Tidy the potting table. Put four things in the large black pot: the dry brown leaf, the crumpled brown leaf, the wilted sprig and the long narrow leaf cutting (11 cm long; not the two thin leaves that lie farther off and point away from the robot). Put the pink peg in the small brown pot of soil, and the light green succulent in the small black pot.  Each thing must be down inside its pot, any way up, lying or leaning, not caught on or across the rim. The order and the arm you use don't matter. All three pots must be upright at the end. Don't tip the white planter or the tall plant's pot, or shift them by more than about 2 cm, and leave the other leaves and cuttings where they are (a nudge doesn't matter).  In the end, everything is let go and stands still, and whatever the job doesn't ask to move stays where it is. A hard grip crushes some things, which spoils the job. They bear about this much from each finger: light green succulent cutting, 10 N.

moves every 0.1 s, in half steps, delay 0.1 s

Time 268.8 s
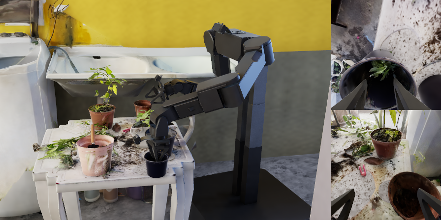C520 R475672755412538470468499595099e581679805 L490685611493600495459502591042e561601606

L529426581491518495507
L541452607495522492505
L540462611496522494500e492488504
L537470614497522497500e485498507
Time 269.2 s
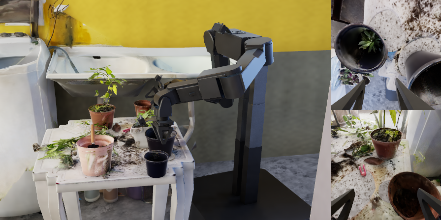C520 R475672755412538470468499595099e581679805 L498671626499599490467510594048e561593605

L532478625501522498500
L529484628502524501500
L530488624502522501500
L530496620503520499500
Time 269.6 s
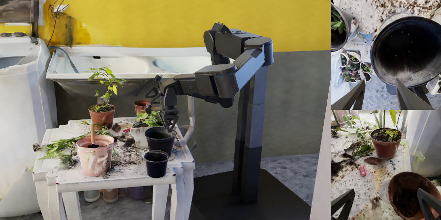C520 R475672755412538470468499595099e581679805 L504668648500600490476509597048e554594609

L529502624505520498500
L529512624506518496500
L523514622505516498500
L520520623505516498500
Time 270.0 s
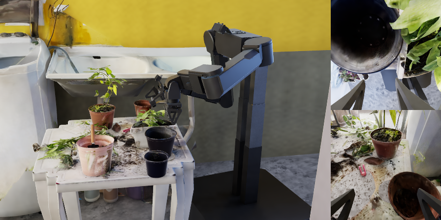C520 R475672755412538470468499595099e581679805 L508669671501600492484508598048e543599619

L519524622508514496500
L514530618508512496500
L511534615506510496500
L504540610504508495500
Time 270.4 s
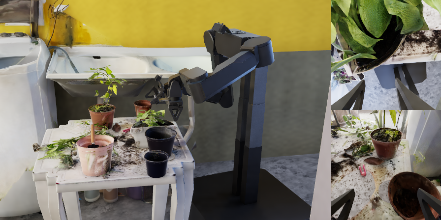C520 R475672755412538470468499595099e581679805 L512675695503600497493504600048e531609634

L497544606504506495500
L493552600504504495500
L490558596502502494500
L488560583
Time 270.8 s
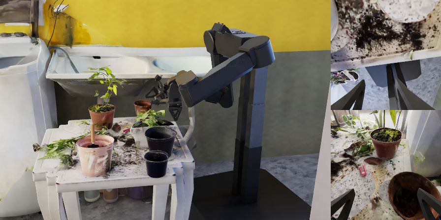C520 R475672755412538470468499595099e581679805 L512684716508600500497500600048e524619651

L485558574499500497500
L487552546
L490546528496498499500
L493542506
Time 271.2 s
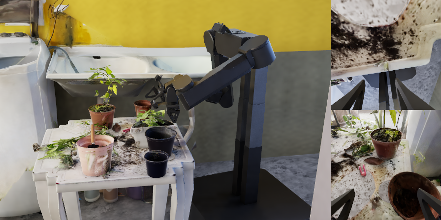C520 R475672755412538470468499595099e581679805 L510692728510599502497499600048e522626663

L494540498
L498526493
L499514491
L496504492
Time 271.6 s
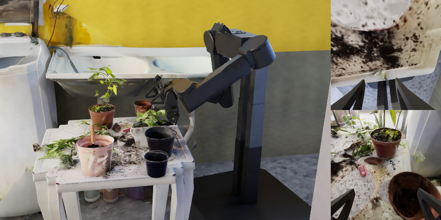C520 R475672755412538470468499595099e581679805 L510698729511599501496499600048e523630665

L496504492
L496504492
L496504492
L498502495
L497500497
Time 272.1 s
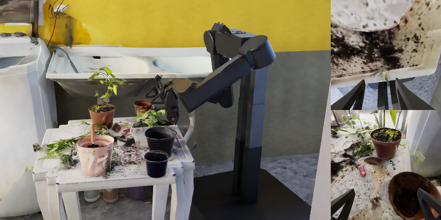C520 R475672755412538470468499595099e581679805 L510698729510599500496500600048e523630665

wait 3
L501506496500494500500
L504514495500490500500
L508520496503486499500
L510520497503484497500
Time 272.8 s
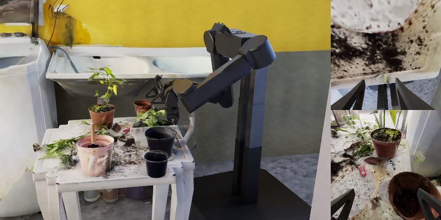C520 R475672755412538470468499595099e581679805 L510699728509600500494501600048e524631665

L506516496503490499500
L500514496
L501512498
L501510498
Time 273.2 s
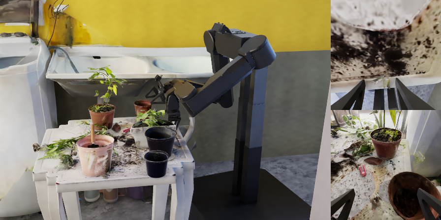C520 R475672755412538470468499595099e581679805 L511702728509600501489500599048e526635665

L501510498
L501512498
L501512496501496498495
L501512496501496498495
L501512496501496498490
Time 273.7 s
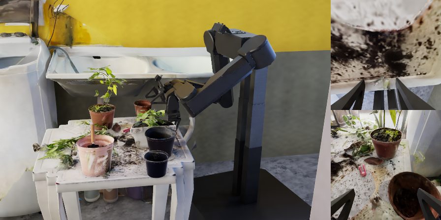C520 R475672755412538470468499595099e581679805 L511703728509600501489500599047e526636665

L502512501501498498490
L502512501501498498490
L501508503503498499490e508514501
L501508503503498499490
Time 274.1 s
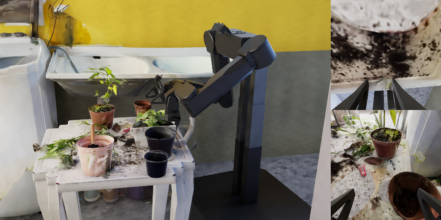C520 R475672755412538470468499595099e581679805 L510703727509600501488501599035e527636664

L507510503501498498490
L509510505501500496490
L507510505501500496495
L507508503503498497495
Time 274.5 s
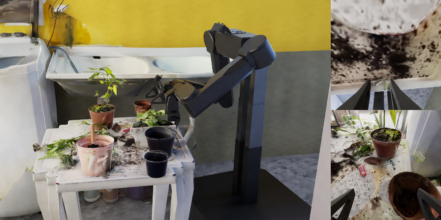C520 R475672755412538470468499595099e581679805 L510703727509600501488500599031e527636664

L506498502503498499495
L507488505503500499505
L509468505
L504446506
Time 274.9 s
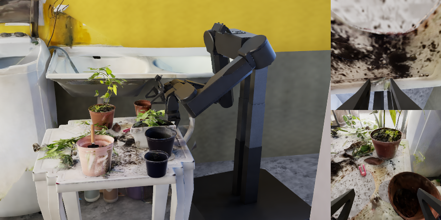C520 R475672755412538470468499595099e581679805 L511702727510600500487501599031e526635664

L498454506
L493472506
L502492505
L504494506
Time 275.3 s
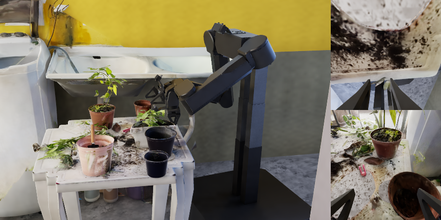C520 R475672755412538470468499595099e581679805 L510697726508600500488501599031e525632663

L504494506
L504494506
L504496506
L503496503
hold
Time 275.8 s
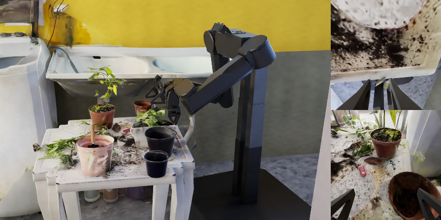C520 R475672755412538470468499595099e581679805 L511696727508600501488500599031e525632663

hold
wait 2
L495488485499500497500
L488476470
L478450438499500504500
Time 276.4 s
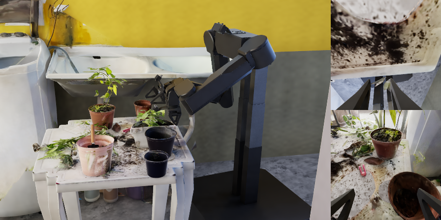C520 R475672755412538470468499595099e581679805 L512695727511599502488499599031e525631662

L476430414500498504500
L486420407504500508500
L493418410505502510500
L504422410505502508500
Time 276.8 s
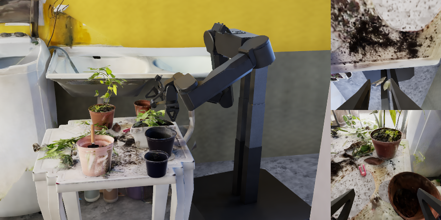C520 R475672755412538470468499595099e581679805 L509683712509600503487498599031e526620647

L503424405504500508500
L501432400501498509500
L496440396500496511500
L490456390499494508500
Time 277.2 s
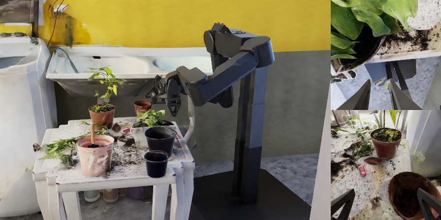C520 R475672755412538470468499595099e581679805 L509669693505600506488495599031e535609629

L482468382497490507500
L471492383493488506500e561450439
L460508383492488504500e549458454
L447536384489486502500
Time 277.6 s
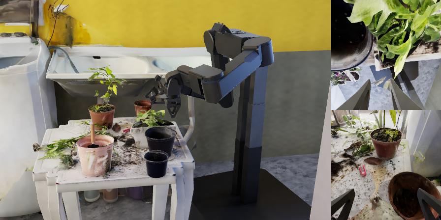C520 R475672755412538470468499595099e581679805 L505665672500600506486494599031e547601615

L446558388489484502500
L454582412492488499500
L468604431493490495500
L481606453493492495500
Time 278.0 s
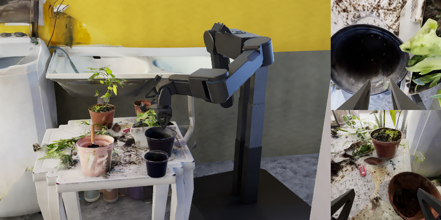C520 R475672755412538470468499595099e581679805 L496674658498600503481497598031e550601612

L488596468495494496500
L491576490
L495564492
L499548491
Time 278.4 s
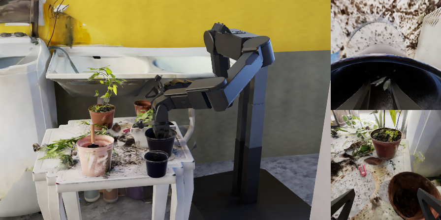C520 R475672755412538470468499595099e581679805 L493689653499600502479498598031e550610614

L500536494e502530507
L501524496496500500514e502522505
L504516501500498500510
L498506499500500500507
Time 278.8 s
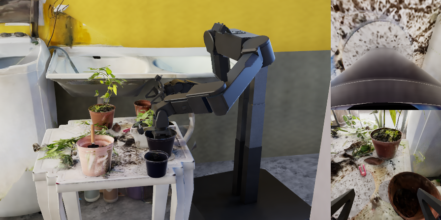C520 R475672755412538470468499595099e581679805 L494695652499600500478500598037e550614615

L496504499
L497502497
L497502497
hold
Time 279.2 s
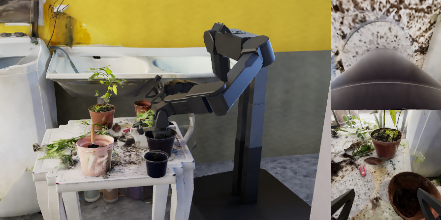C520 R475672755412538470468499595099e581679805 L494695652499600500478500598040e550614615

hold
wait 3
L496482499500504506500
L494462500500508513500
L481426499501516522500
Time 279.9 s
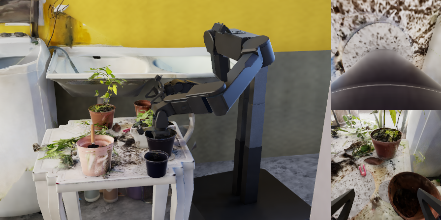C520 R475672755412538470468499595099e581679805 L493694654497600501480499598040e551612614

L470398493501518526500
L445390488499518532500
L436402495499522532500
L429442497500520528518
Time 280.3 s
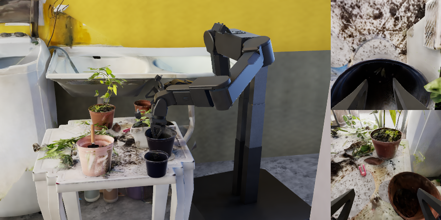C520 R475672755412538470468499595099e581679805 L484677654479598504496495600040e553607611

L421470488499518525518e496506505
L411512480500516523512e486530516
L405542490504516523500
L417572495501518522500
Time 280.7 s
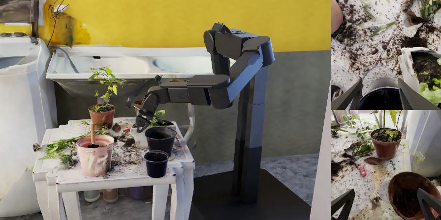C520 R475672755412538470468499595099e581679805 L468673654462592509511495599057e551607613

L419576487501518522500
L426574485499516521500
L428574482497514520500
L444574490497512514500
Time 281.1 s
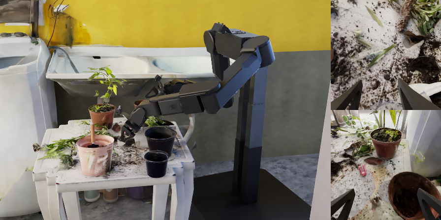C520 R475672755412538470468499595099e581679805 L451684656447583519529496596057e544614621

L454572487497508509500
L471560485496502505500
L484550481494496498500e482528536
L497530484
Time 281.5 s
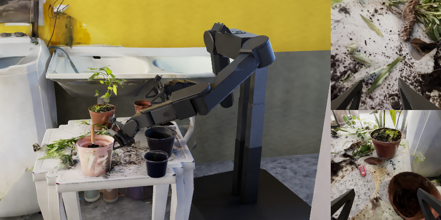C520 R475672755412538470468499595099e581679805 L442696656443579522536501593057e536620631

L500514494
L500502496
L500498496
hold
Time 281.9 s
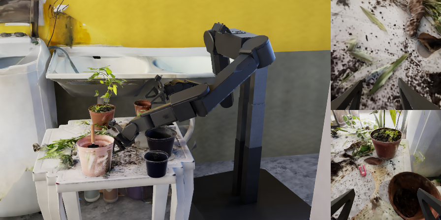C520 R475672755412538470468499595099e581679805 L442698655443580521535500594057e536622633

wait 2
L499502502500502500500
L500506506501504503500
L497512507499506502500
L501518509498508499500
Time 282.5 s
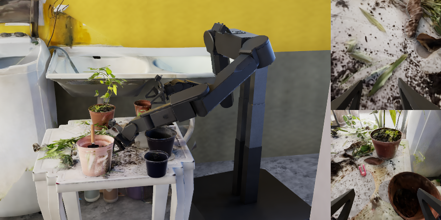C520 R475672755412538470468499595099e581679805 L442698656443579523537499593057e535622633

L497520507
L497522501
L501522498
L503522499
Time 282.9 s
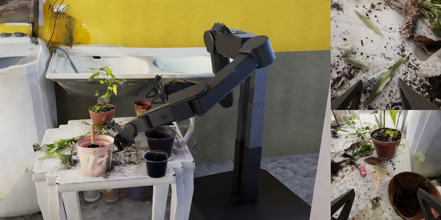C520 R475672755412538470468499595099e581679805 L440699658443578525539499592057e534622636

L504524500
L504522501
L506520500499500497495
L506516500499500497495
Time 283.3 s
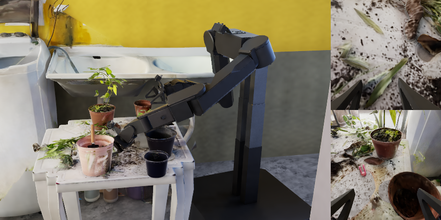C520 R475672755412538470468499595099e581679805 L440701657443578525539499592057e533623638

L506512500499500497490
L507512503499500497490
L507512505499502497490
L508512507499502497490
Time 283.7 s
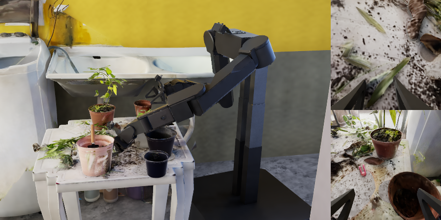C520 R475672755412538470468499595099e581679805 L440701657443578524538499593042e532623638

L507512505498502499490
L508510507499502497490
L508512507499502497490
L508512507501502498490
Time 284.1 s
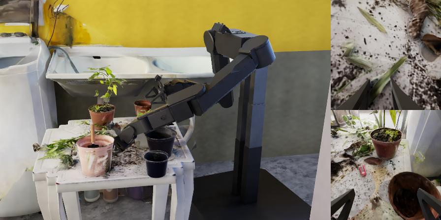C520 R475672755412538470468499595099e581679805 L439702656442578523537500593030e532623638

L508510507501502498490
L508512507501502498490
L509512505499502497490
L507512503499500497490
